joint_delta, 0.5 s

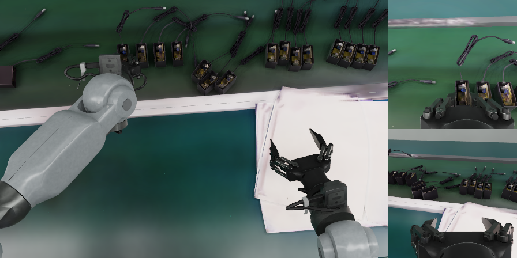R joints -95 80 33 120 6 -30 -6, 416 -205 103, 81 15 -57, 18 -98 0, 89. L joints 14 -60 43 -71 -87 23 -42, 653 155 45, 64 0 -77, 0 -100 1, 26. Camera 166 25 1252, 24 -2 -97, -8 -100 0

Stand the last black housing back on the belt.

L499493515522501481514474
